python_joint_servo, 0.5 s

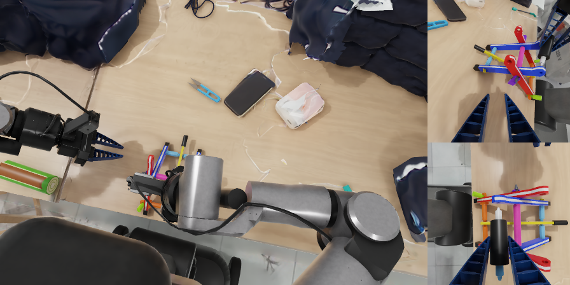R joints -64 -49 68 -136 115 -77 96, 207 -10 140, -2 32 -95, 100 6 0, 27. L joints -4 64 -19 -105 -65 -59 -30, 275 165 116, 8 -82 -57, -87 -34 36, 23. Camera 189 -120 911, 21 6 -98, 26 -97 0
right.servo_j([-1.115, -0.855, 1.179, -2.372, 2.008, -1.341, 1.678])
right.gripper.move(0.027)
left.servo_j([-0.074, 1.108, -0.326, -1.828, -1.130, -1.037, -0.522])
left.gripper.move(0.023)

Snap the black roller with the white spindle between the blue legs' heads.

right.gripper.move(0.000)
left.servo_j([0.032, 1.139, -0.500, -2.165, -1.302, -0.762, -0.213])
